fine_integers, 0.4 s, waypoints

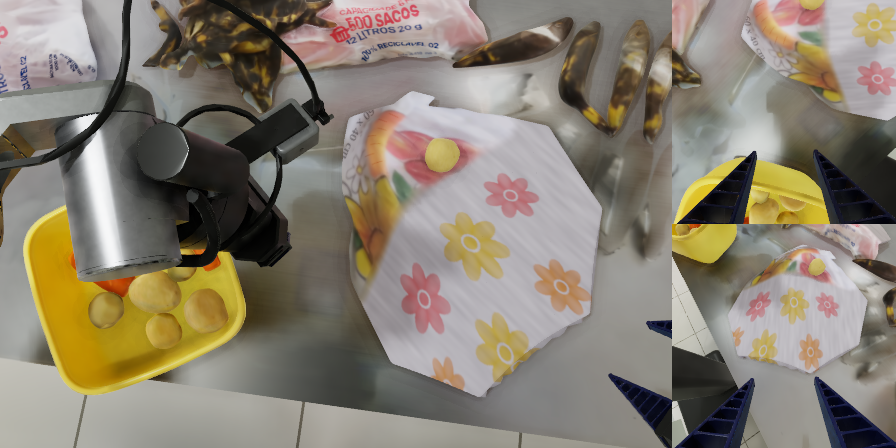R 285 -293 173, 35 57 -74, 85 -53 0, 61. L 382 74 135, 23 -27 -94, -69 -72 4, 58. Camera 207 -21 838, 24 3 -97, 13 -99 0
28511,-29284,17338,-23163,-12851,-8873,6133,38211,7407,13455,27310,-10812,4762,5793

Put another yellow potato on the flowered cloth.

28515,-29275,17328,-23174,-12833,-8872,6233,29905,21066,13567,30039,-9158,596,5920
